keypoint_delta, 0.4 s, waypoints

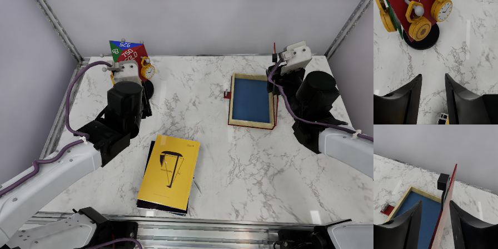R 242 478 449, -15 5 99, 96 -25 16, 39. L -172 512 375, -9 41 91, 100 1 10, 32. Camera 704, -4 87 48, 100 5 0

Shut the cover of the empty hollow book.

R507488541503490501495492498 L500499501498500499506500500
